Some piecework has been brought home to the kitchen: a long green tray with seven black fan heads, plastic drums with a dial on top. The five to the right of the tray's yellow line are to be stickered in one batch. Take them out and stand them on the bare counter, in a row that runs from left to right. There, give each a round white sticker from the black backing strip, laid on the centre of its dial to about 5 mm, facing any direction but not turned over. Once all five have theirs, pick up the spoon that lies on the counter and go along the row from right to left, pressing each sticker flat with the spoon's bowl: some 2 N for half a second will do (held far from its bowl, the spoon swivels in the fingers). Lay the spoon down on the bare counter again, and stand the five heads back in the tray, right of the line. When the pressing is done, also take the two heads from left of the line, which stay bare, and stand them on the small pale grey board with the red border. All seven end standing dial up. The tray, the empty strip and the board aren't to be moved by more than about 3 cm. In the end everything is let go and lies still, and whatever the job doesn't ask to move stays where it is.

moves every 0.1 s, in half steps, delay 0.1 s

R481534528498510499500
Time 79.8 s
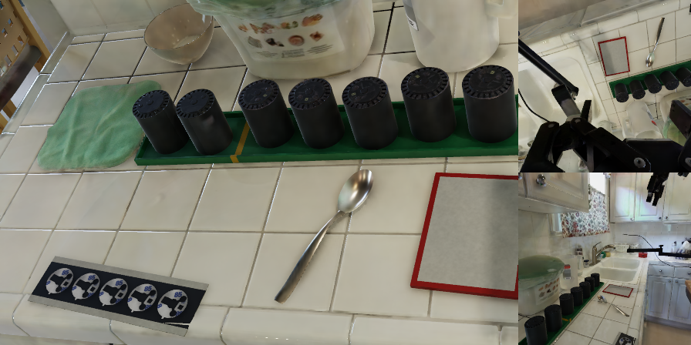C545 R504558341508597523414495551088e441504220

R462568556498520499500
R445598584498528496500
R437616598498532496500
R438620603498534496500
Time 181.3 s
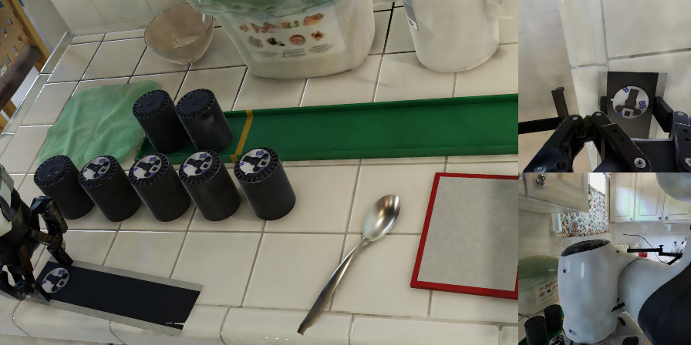C545 R374679389500600499536501593056e416531319

hold
hold
hold
hold
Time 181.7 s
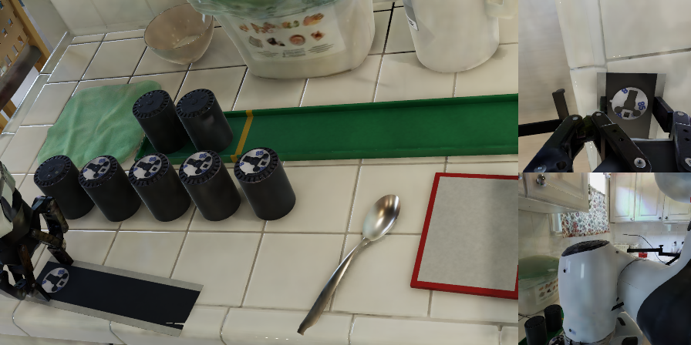C545 R374680389499600499537501593056e417531319

hold
R501498498500498497460
R501500498500498497460
R501500498500498497460
R502502497500500497460
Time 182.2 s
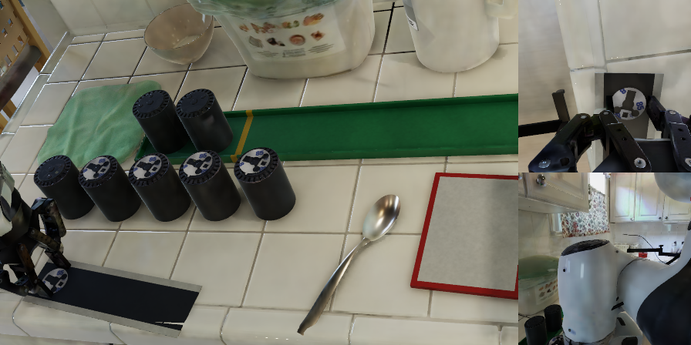C545 R374679390499600499537501593041e417531319

R504502495498500499463
R504502495498500499463
R504462495498500499463
R504422495
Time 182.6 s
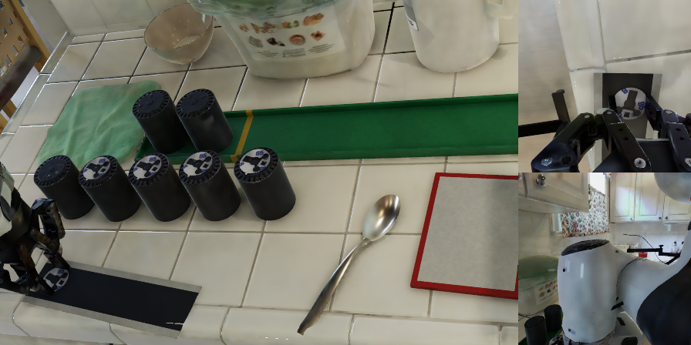C545 R374679390499600499537501593038e417531319

R504374495
R504338495
R511342516
R517364536
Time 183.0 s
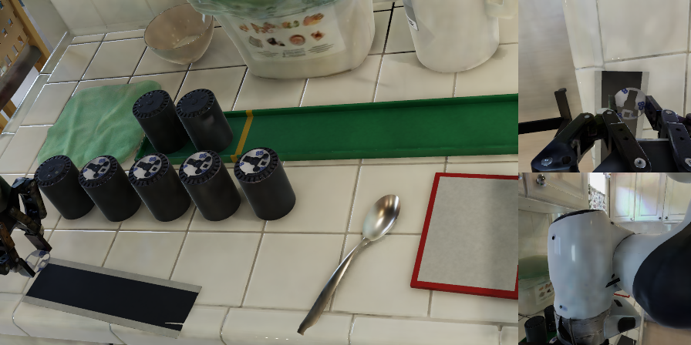C545 R371663392498600499536502593038e420524315

R523406558
R521440577501500498490
R515466575
R509486586
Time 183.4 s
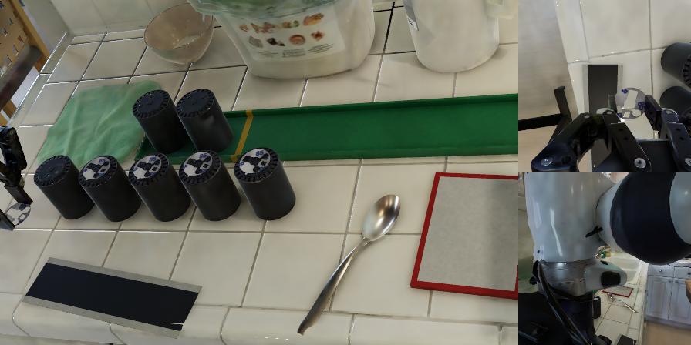C545 R374651399499600500538501592038e423519313

R505498595
R502504595
R502510598
R501510594500494500490
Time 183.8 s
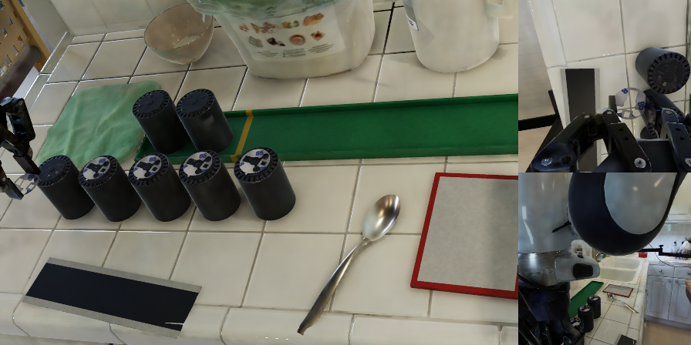C545 R375649410499600500539500592038e423524318

R498510587500494500490
R497508579
R496504558
R497512540
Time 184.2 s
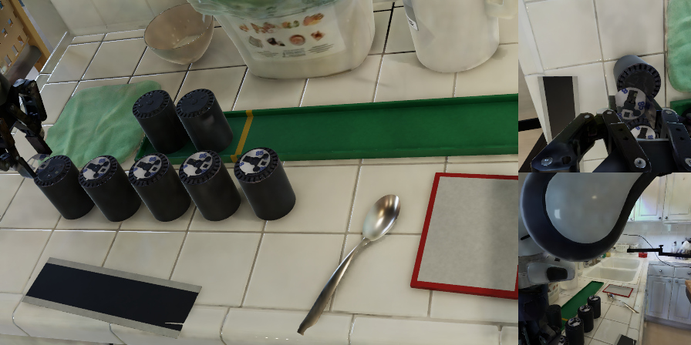C545 R376651420500600500539500592038e422532323

R496516525
R497518518
R499514514
R499512514
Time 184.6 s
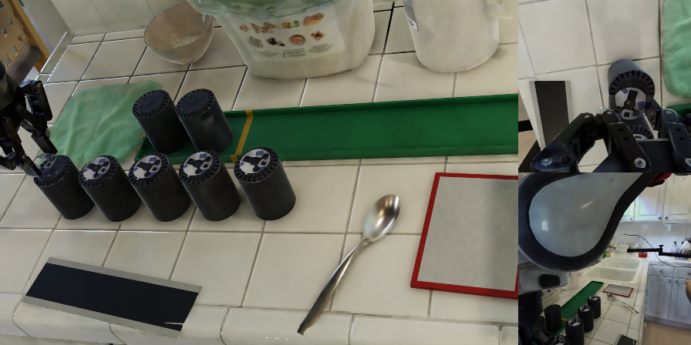C545 R376654422500600500538500592038e422536325

R498510516
R498508516
R498508516
R498508516
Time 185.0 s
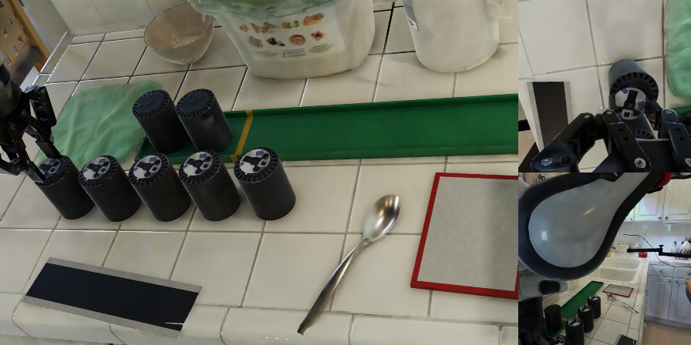C545 R376657422501600499538501592038e421537326

R497504518503494502490
R497500518503494502490
R495496519503496502490
R497496518503496502490
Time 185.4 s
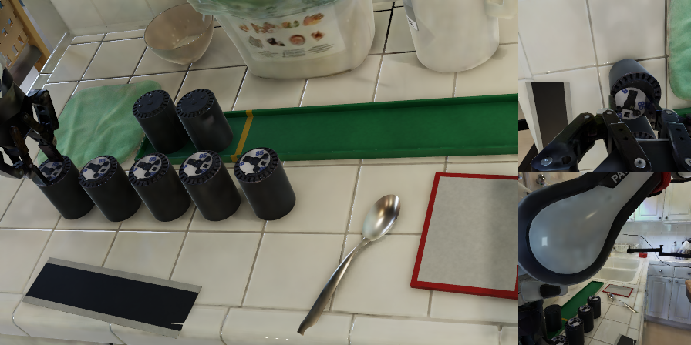C545 R376658422501600498538501592038e421538326

R497494518503496502490
R497496518503496502490
R496496515
R497498510
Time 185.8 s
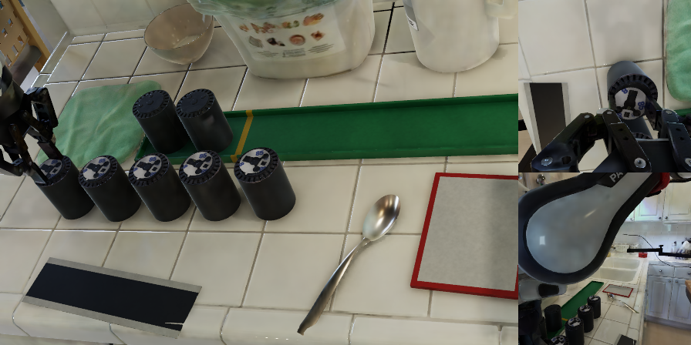C545 R376658423501600499537500593038e421538326

R498500506
hold
hold
hold
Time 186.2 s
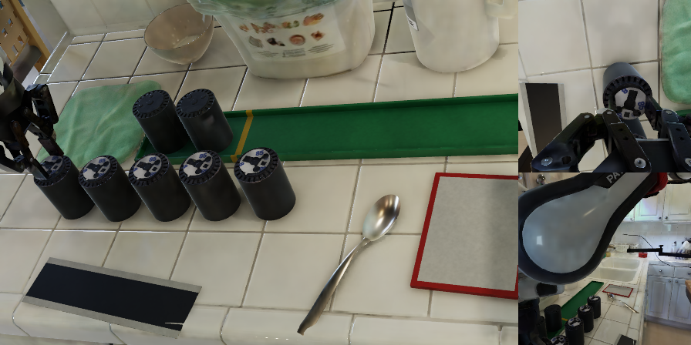C545 R376658424500600500536500593038e421539327

hold
hold
hold
hold
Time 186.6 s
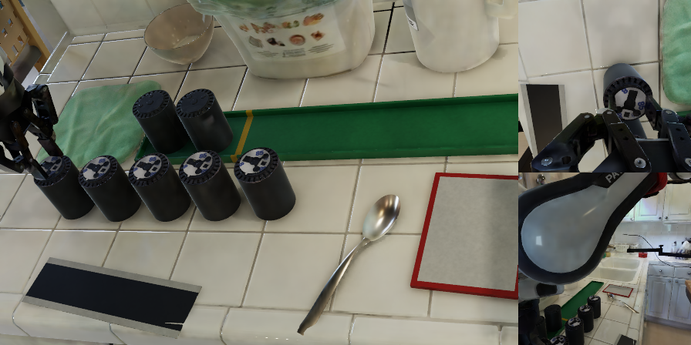C545 R375658424500600500537500593038e421539327

R500504497
R500508497
R500508497
R500506497
R498504499500500500518
R498500499500500500518
R498500499500500500518
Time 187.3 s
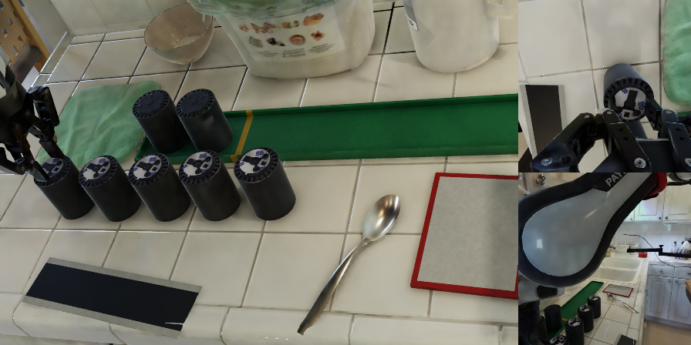C545 R376659424500600500537500593041e421539327

R498498499500500500511
R498482499
R498468499
R529462489500490500532
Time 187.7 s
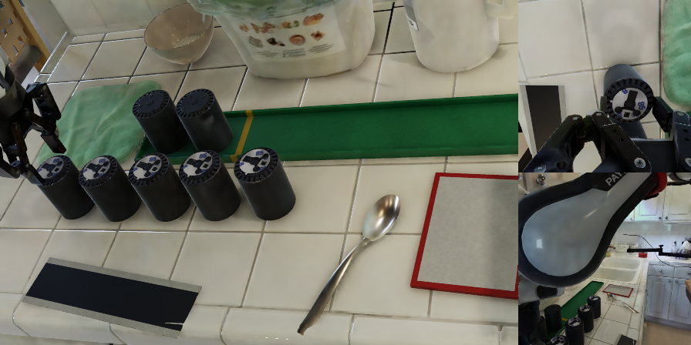C545 R375658424500600500537500593056e421539326

R558460477498480499532
R573466468498478499530
R590474459498476499521
R600480453498474499512
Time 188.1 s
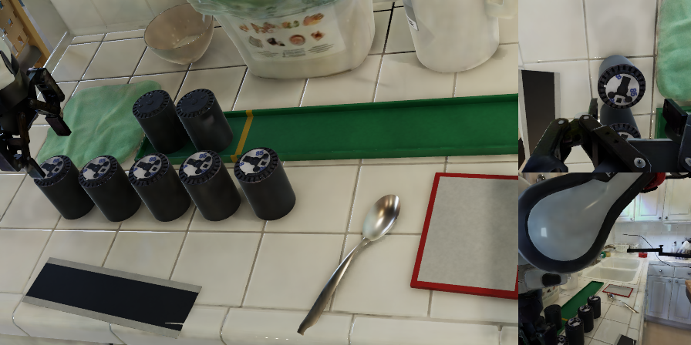C545 R380655425500600501528499596080e423536326

R603484446498472499500
R605484442498472499500
R605484440498472499500
R602482437498470499500
